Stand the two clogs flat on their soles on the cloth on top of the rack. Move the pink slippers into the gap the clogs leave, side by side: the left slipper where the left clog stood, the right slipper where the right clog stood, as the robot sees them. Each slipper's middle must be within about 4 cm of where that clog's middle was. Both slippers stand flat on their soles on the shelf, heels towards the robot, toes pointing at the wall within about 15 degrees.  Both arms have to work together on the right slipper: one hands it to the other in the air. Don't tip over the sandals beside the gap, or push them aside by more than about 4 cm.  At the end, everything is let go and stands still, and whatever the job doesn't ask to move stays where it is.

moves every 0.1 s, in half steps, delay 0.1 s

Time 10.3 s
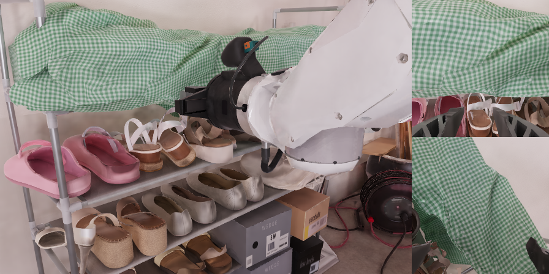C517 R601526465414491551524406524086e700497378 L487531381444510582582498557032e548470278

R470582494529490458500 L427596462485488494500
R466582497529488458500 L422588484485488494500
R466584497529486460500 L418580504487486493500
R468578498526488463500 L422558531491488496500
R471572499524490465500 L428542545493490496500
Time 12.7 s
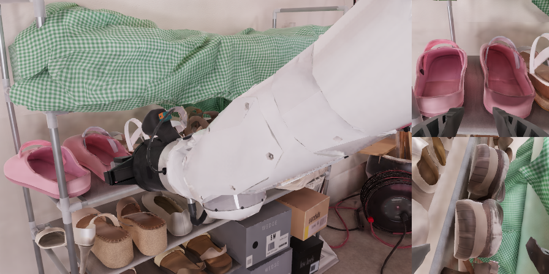C517 R577555474410517540477403491086e686510397 L462554386435525572574501567032e538486290

R456508518
R459508516
R459508516
R465506514
R472506513
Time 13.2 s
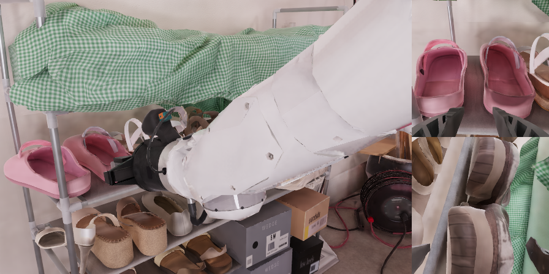C517 R568557478410517540477403491086e679513401 L462554386435525572574501567032e538486290

R484504506500500500460
R494500500500500500460
R499500498500500500460
R498500499500500500460
R500498500500500500460
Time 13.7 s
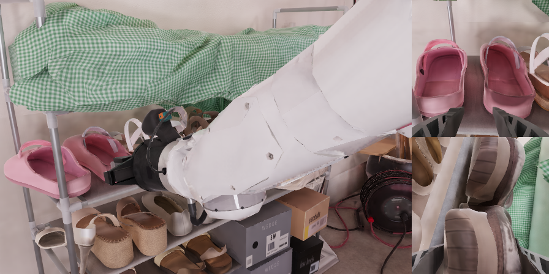C517 R566557479410518540477403491057e677514402 L462554386435525572574501567032e538486290

R498498499500500500460
R508498494
R516496488
R530492479
R540488473
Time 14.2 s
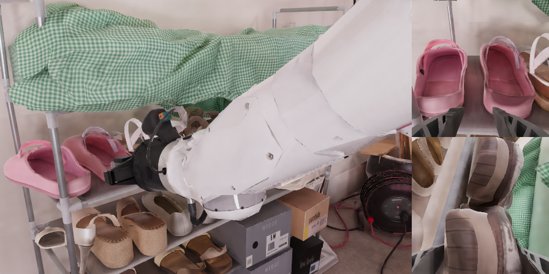C517 R569557476410518540477403491056e679513400 L462554386435525572574501567032e538486290

R535488478
R524490486
R512492495
R504494499
R501494502
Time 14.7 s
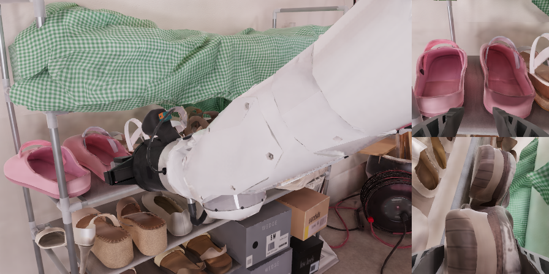C517 R574556472410518539476403491056e684511397 L462554386435525572574501567032e538486290

R501494502
R501494502
R501494502
R499494502
R499496502
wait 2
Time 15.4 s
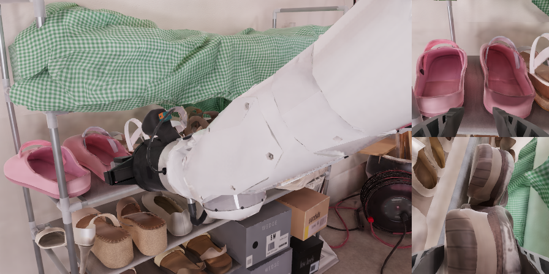C517 R575556473410518540477403491056e686510396 L462554386435525572574501567032e538486290

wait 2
R511496490
R520494480
R546490458
R565482442
R580484432500496500490
R583484428501494502490
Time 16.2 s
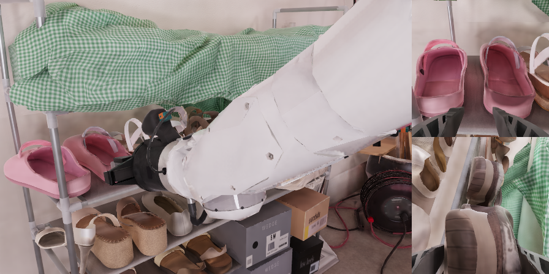C517 R587552462409517539478403490056e696503391 L462554386435525572574501567032e538486290

R593490429503488505490
R597494428504482507490
R601502435506478510490
R603508438506474510490
R599502445507474512490
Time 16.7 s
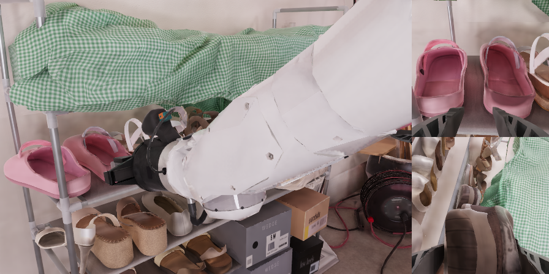C517 R611548444403505523491402482056e710489389 L462554386435525572574501567032e538486290

R594492448509476515490
R569464466511484521490
R546442481511490528490
R516418500514496535490
R499410512514500535490
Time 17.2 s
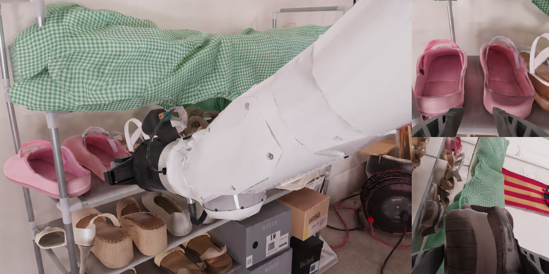C517 R625532437403477509520406470056e713485393 L462554386435525572574501567032e538486290

R480398520514502535490
R470396519512502532490
R451396520509504527490
R437398521509504523490
R417406518505504514490
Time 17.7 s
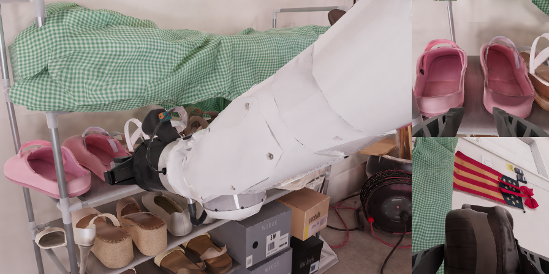C517 R616509442411455508539416462056e712487393 L462554386435525572574501567032e538486290

R406416519503504505490
R399422515501504498490
R393428514497504495490
R390434511494504492490
R389438513494504490490
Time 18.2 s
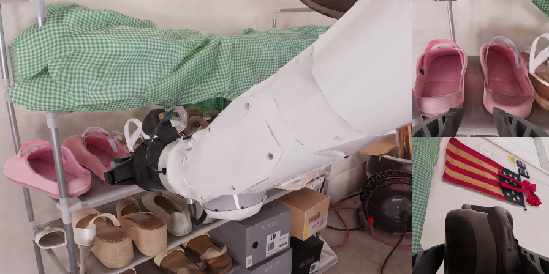C517 R590492447409460514533414462056e707493395 L462554386435525572574501567032e538486290

R389446513493504488490
R389452515489506487490
R389464513486506484490
R389470513484506481490
R391482513481506477490
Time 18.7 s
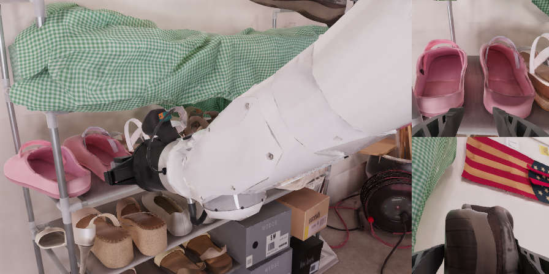C517 R561485452405479523514405471056e691506400 L462554386435525572574501567032e538486290

R391486513479508476490
R396492512479508476490
R398494511479506476490
R420504512484504481490
R441508512490502489490
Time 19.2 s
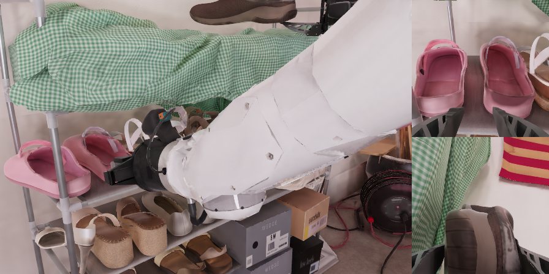C517 R537485456405506531491401489056e667516408 L462554386435525572574501567032e538486290

R466526512495502495490
R483532510
R494530507
R498528501
R498516499
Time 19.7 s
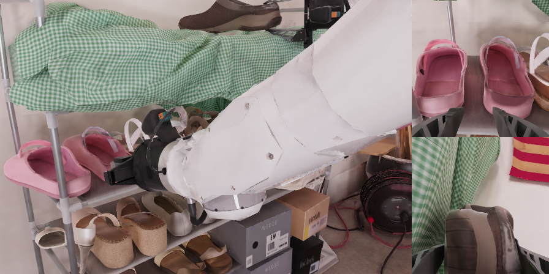C517 R532490458406508532489401491056e660517409 L462554386435525572574501567032e538486290

R498510499
R498504499
R498504499
R499504498
hold
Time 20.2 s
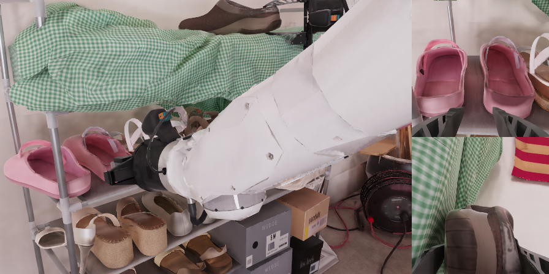C517 R532492458406508532488401491056e661517409 L462554386435525572574501567032e538486290

hold
hold
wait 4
R500500500499500502515
R500500500499500502514
R500500500500500500512
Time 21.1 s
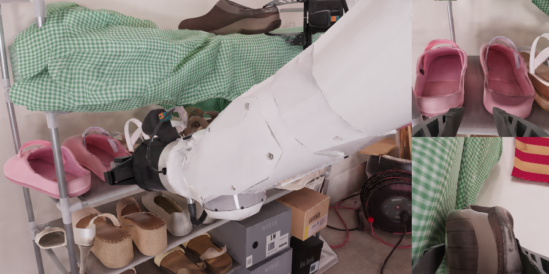C517 R532491458406507532490401491067e661517409 L462554386435525572574501567032e538486290

R499504502
R513500497
R527498492
R555496481
R575492474
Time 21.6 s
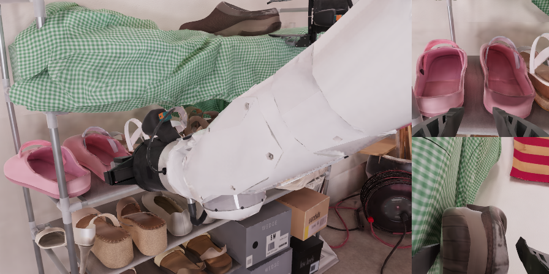C517 R537491456406508532489401491069e667516406 L462554386435525572574501567032e538486290

R584502470
R582512472499502498500
R567554474496504493511
R554582477494506492511
R545612479490508489507
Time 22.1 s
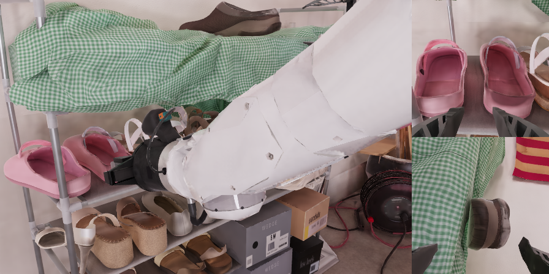C517 R555499449407511534486401493079e685510397 L462554386435525572574501567032e538486290

R542620482490508489500
R539624483490508489500
R537626487490508489500
R528630497492508490500
R519630507494510492500
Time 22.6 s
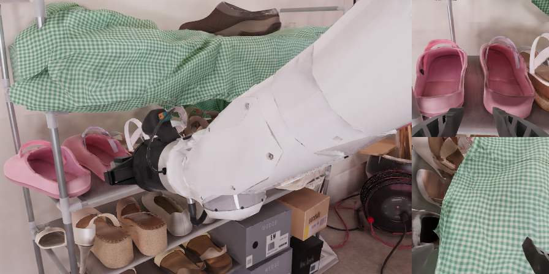C517 R565533447411522541477403502080e692506389 L462554386435525572574501567032e538486290

R507616520497510495500
R497604528499508498500
R495570526500506500500
R496544515498504499500
R496518507
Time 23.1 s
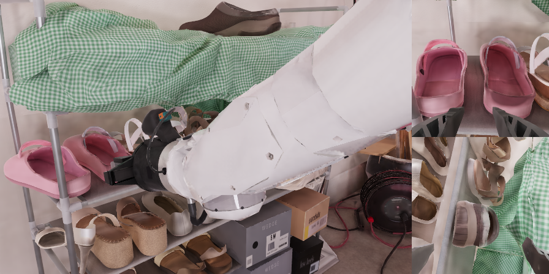C517 R565552451414524545475403505080e687509388 L462554386435525572574501567032e538486290

R497504503
hold
hold
R485502509502502501500
R471506515
R449512528502502501500
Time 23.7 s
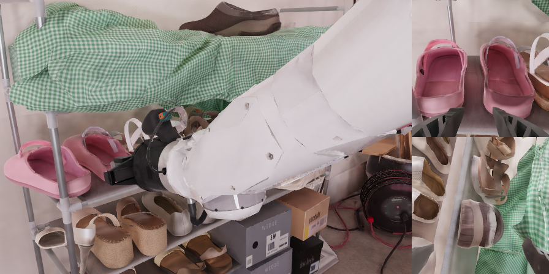C517 R561554454414524546475403505080e681512390 L462554386435525572574501567032e538486290

R434516539500504500500
R437514535
R449512528
R457514524
R457510524
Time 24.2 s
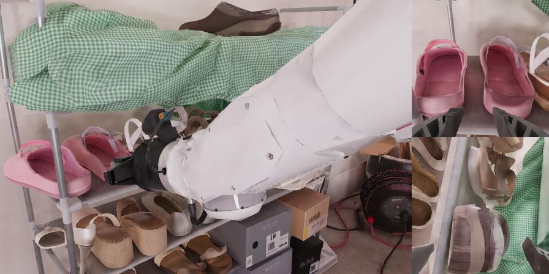C517 R549557461415524547475403505080e670516395 L462554386435525572574501567032e538486290

R461510521
R466508518
R481504510502500501460
R491500502502500501460
R498500499500500500460
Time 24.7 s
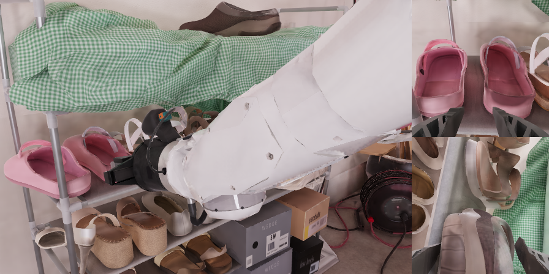C517 R542559464415524547475403505054e663518398 L462554386435525572574501567032e538486290

R498496499499500502460
R498496501499500502460
R498498501499500502460
R506490493
R516484488
